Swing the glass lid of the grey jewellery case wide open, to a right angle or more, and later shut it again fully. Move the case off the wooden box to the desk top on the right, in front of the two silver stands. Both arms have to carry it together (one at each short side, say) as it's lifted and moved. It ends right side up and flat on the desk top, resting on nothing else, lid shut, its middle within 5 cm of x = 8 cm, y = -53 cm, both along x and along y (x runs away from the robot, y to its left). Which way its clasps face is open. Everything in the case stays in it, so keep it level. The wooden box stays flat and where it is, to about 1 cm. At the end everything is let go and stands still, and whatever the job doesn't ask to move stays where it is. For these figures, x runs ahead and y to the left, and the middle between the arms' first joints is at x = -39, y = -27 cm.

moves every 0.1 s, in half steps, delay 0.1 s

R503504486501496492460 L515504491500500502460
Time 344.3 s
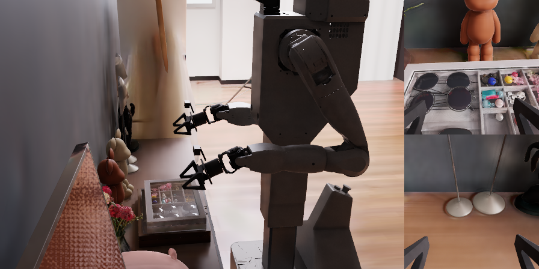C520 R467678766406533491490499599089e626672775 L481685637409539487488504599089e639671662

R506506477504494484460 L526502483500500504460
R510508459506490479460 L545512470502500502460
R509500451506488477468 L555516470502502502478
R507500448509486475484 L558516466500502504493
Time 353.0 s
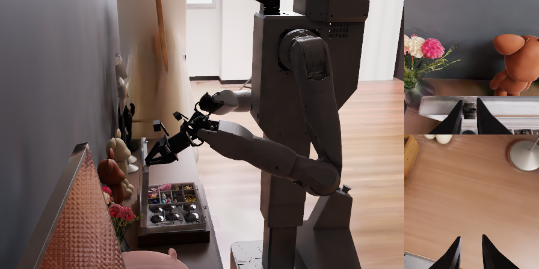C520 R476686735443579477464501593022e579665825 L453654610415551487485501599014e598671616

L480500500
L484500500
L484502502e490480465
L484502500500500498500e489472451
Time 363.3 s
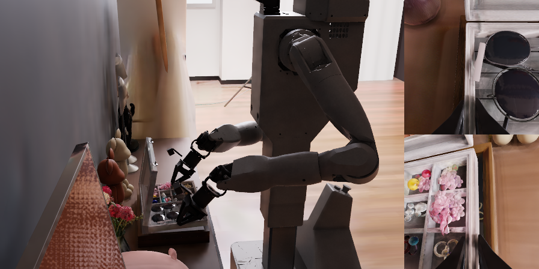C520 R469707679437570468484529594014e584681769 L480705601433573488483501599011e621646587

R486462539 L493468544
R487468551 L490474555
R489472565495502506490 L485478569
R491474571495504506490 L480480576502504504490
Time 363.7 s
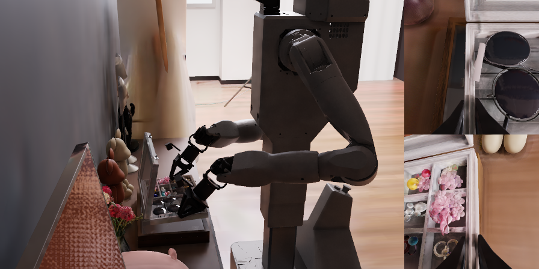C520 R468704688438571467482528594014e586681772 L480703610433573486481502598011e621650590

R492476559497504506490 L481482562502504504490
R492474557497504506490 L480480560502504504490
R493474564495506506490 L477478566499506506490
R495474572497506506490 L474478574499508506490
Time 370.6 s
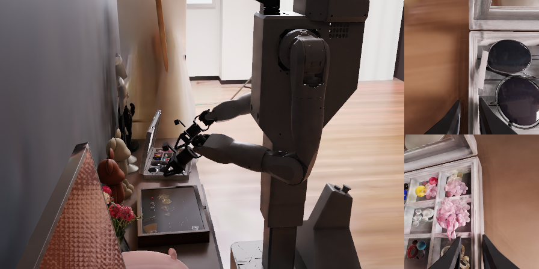C520 R466718803427566482504531595022e609655834 L459718724428569504505500600019e590681664

R515524508505500494500 L510516501
R510516503 L508512501
R508512505 L506508501
R504506504 L504504500
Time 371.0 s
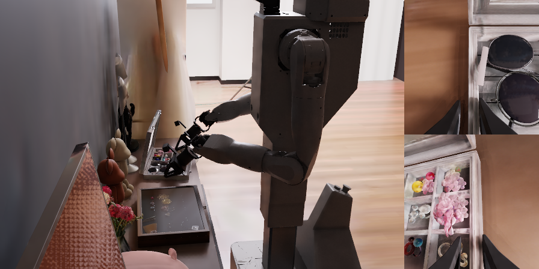C520 R467720803428567482505530595022e609655834 L459719724429570504506500600019e590681664

R502504504
R502502502
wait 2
R501484508 L500486500
R499484508e504496504 L500486500e493500493
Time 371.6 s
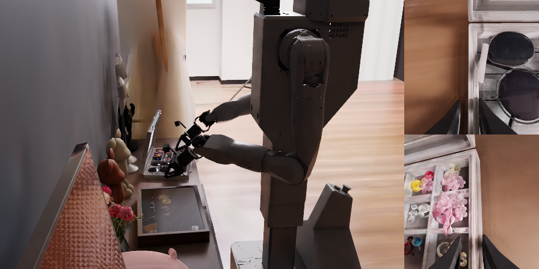C520 R467720803428568482504530595022e609655834 L460720724429571504506501600019e590681664

R501476508 L498478502
R495438510502500502500 L498456496
R491406511506500505500 L500438482
R490384499511498509510 L503426466500498504500
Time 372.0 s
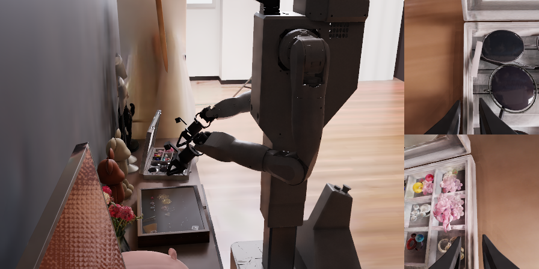C520 R468713806429569484506528596022e611653835 L462715725430572504507500600019e591681663

R495380485513498509510 L509430455500498504500e527500491
R501396472513498509506 L515450453e532500485
R502416466513500509500 L518468458502498502500
R502426466513500509500 L516472459
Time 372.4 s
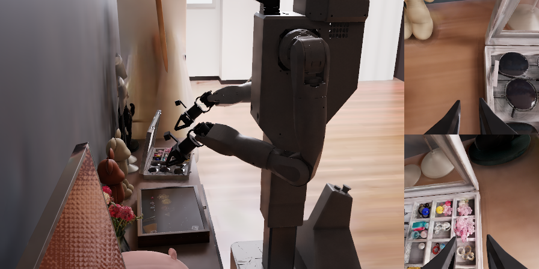C520 R466691805425565491505519598031e612650838 L462702716429570503505500600019e594681661

R500450476507498507500 L511482473
R493448475507498509500 L509480471500500504500
R487440474513502511500 L510478463
R483426466515502514500 L513474453
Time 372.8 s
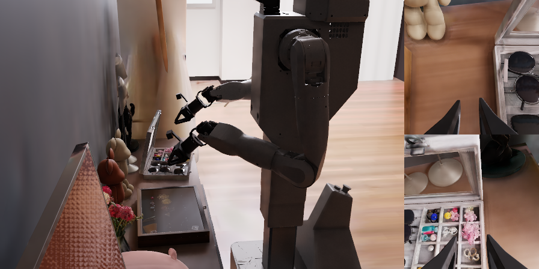C520 R467682801422563498505510599031e612650838 L465698711428569503505500600019e597681657

R483436468507498511500e475498511 L508484463
R474448481505498513500e466498515 L509486471500500504500
R465456486507500513500 L511486471
R463458486507500513500 L513486471
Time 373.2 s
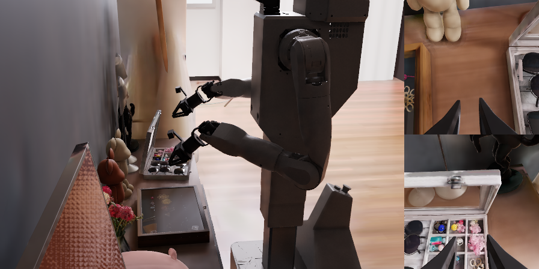C520 R464672796418557501504504600031e608651839 L466695703427568503504501600019e600681652

R465456486505500513500 L509488473
R477470492503500508500 L504490482
R481480492 L503492488
R478484496499500506500 L503494488
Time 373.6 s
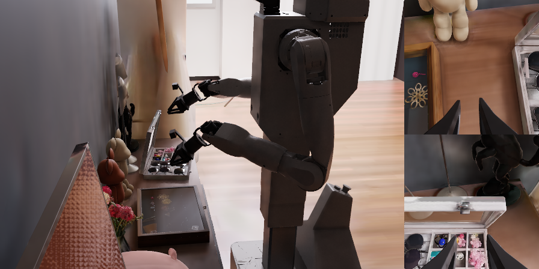C520 R459667794415553503504501600031e602653838 L468694699427568502504501600019e602680649

R478484498501502506500 L503492486
R480488498501500506500 L503492488e500496476
R480486496e481500504 L503494490e501496474
R482486500500500504500 L499492486500500504500
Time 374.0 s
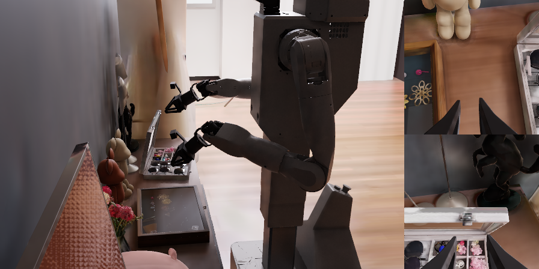C520 R455665794414550504504501600031e599654838 L469694696427569503504500600019e603680646

R482486498501500506500 L499490488
R486488499 L501490494
R492494499 L498492498
R496492500 L498494498
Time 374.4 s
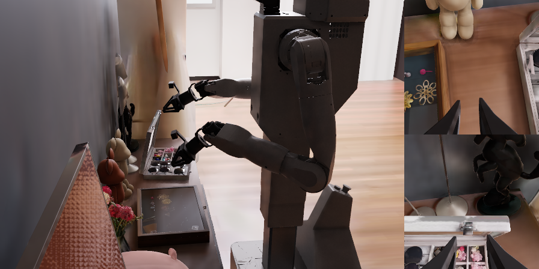C520 R453665794413549504504500600031e597654838 L469693695427568503505501600019e603679644

R496492500 L498494498
R496492500 L496494498
R496492498 L498494500
R498494498 L498494500
R498494498 L498496500
hold
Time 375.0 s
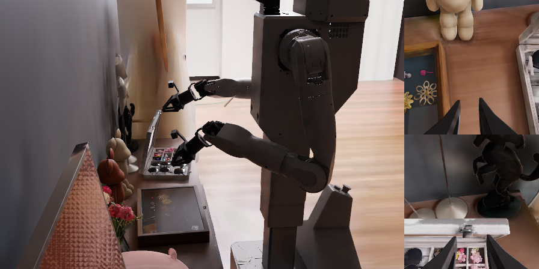C520 R453664794413548504504500600031e597654838 L469693695426567503505501600019e603679644

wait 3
R490504499
R482508498
R480508500
R482504502
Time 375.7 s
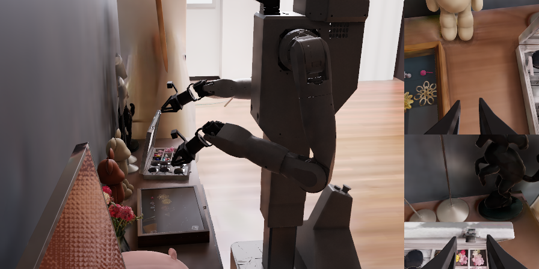C520 R451665793412548504504500600031e595654838 L469692695426567503505501600019e603679644

R488504501
R490506499
R490510501
R490512501
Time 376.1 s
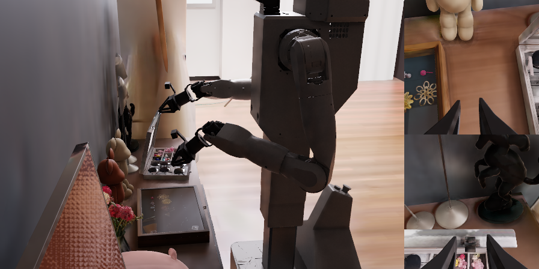C520 R448665793412548504504500600031e593655838 L469692695426567503505501600019e603679644

R492508501
R496504500498500500495
R500502500498500500495
R500502502500500500492
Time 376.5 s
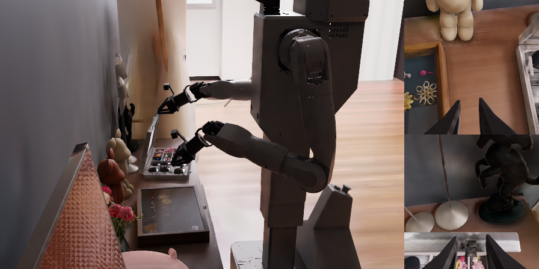C520 R447666793412548504504500600028e592655837 L469692695426567503505501600019e603679644

R500504500500500498492
R500504500500500498492
R500502502500500500492
R500500502500500500493
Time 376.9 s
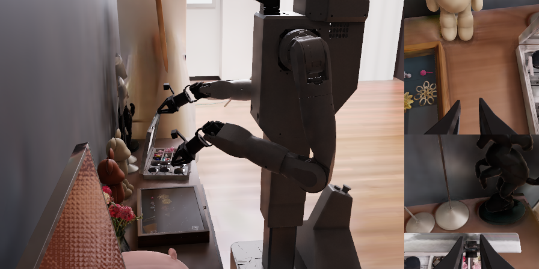C520 R447666793412548503504500600016e592655837 L469692695426567503505501600019e603679644

R502502500500500500494
R500502500500500500495
R500502500500500500495
R500500502500500500506
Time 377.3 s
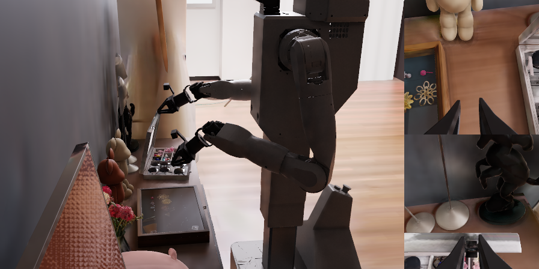C520 R447666793412548503504500600014e592655837 L469692695426567503505501600019e603679644

hold
hold
hold
R510502499
R520504498
